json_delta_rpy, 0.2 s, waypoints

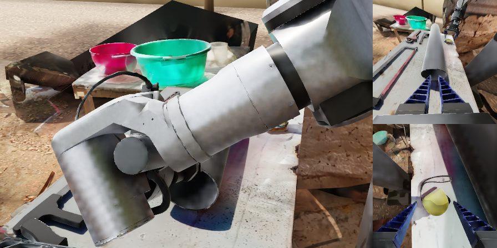R 273 -241 46, 4 61 -79, 100 -7 -1, 95. L 375 289 143, 8 -92 -39, -97 -15 17, 21. Camera 154 819 472, 33 -85 -41, -93 -36 0

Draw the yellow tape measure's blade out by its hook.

{"right": {"position": {"x": 1.6, "y": -13.4, "z": 43.9}, "rotation": {"roll": 0.0, "pitch": -0.4, "yaw": 0.2}, "grip": 0.93}, "left": {"rotation": {"roll": 0.0, "pitch": 0.0, "yaw": 0.1}}}
